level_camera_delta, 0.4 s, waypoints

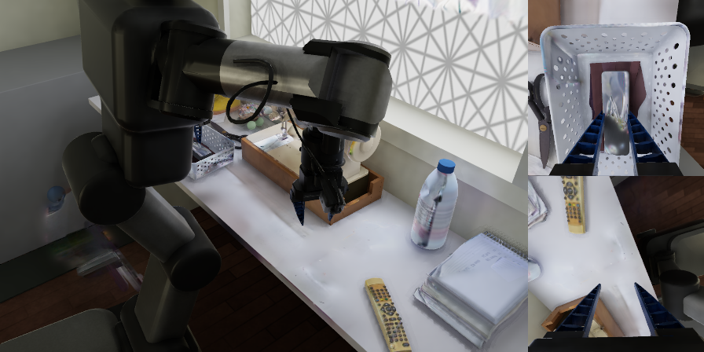R 120 720 854, 1 100 -1, -97 1 -24, 61. L -226 820 1331, 17 97 -20, -74 -1 -67, 34. Camera 863, 0 58 82, 100 0 0

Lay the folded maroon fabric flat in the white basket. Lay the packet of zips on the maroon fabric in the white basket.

R500500500500500500501 L503500501501499499526
